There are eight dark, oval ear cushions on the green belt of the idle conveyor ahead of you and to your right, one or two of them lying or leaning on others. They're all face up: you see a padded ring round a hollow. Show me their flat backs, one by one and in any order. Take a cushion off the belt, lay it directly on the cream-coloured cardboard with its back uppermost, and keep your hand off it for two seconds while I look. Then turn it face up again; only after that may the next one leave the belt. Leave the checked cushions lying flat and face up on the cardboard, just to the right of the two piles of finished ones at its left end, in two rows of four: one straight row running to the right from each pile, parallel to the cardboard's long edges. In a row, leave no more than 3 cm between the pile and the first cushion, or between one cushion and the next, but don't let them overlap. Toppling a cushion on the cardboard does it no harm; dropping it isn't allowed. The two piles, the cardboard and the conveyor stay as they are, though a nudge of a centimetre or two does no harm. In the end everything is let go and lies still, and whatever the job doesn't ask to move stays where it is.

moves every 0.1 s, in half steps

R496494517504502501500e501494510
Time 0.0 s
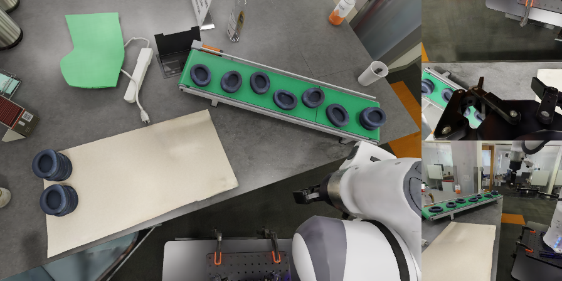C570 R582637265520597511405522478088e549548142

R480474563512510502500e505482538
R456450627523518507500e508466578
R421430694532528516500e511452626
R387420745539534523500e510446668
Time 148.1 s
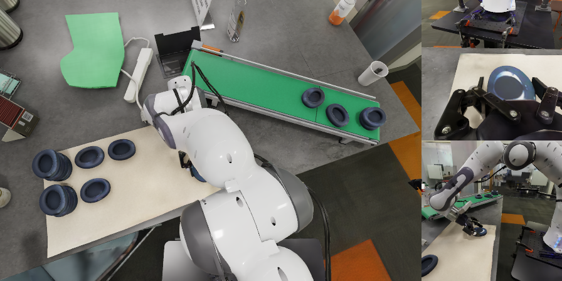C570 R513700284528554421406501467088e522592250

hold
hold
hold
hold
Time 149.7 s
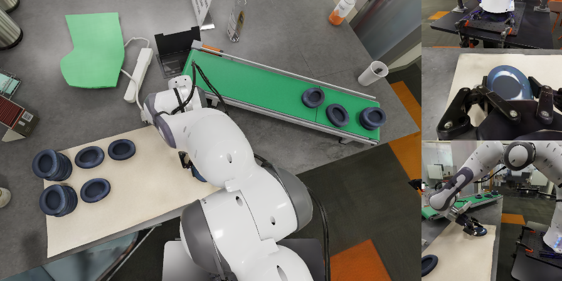C570 R513700284528553420405500467077e522593250

hold
R500480500508500503490
R500456502519500506490
R496422503534498512490
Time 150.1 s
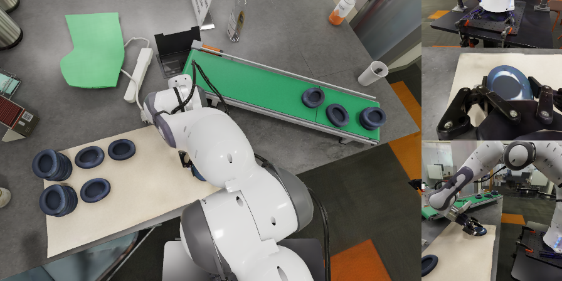C570 R512699286527556421405500468077e523590248

R494390497545496516490
R486376486551490520490
R482378474553484521490
R475406465551474521490
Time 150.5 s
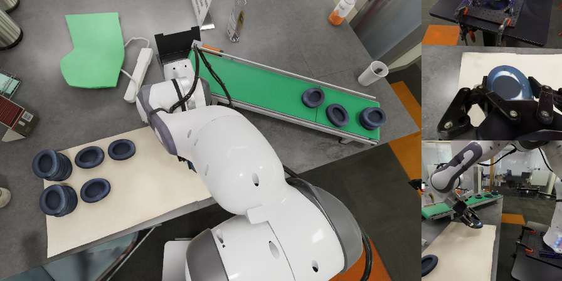C570 R508684290522574437406499466077e526571238

R470436460549466520490
R464466458545460518490
R458486459543456519490
R457494463541452519490
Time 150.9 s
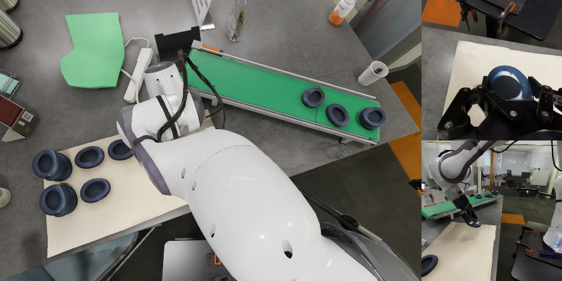C570 R499679288522587457413498451077e527557224

R455494468539452521490
R456492472537452523490
R456488473538452525490
R456486475536452528490
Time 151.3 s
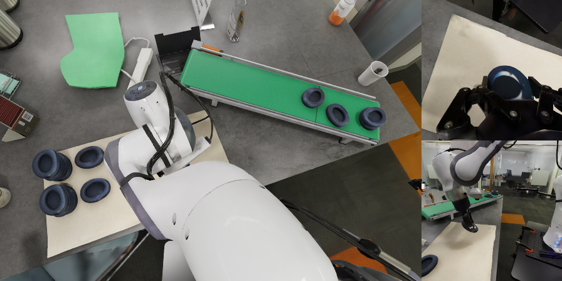C570 R489680286518595476424497434077e529552216

R454486474534450528490
R452484474534450530490
R450486472532452530490
R450486470530452532490
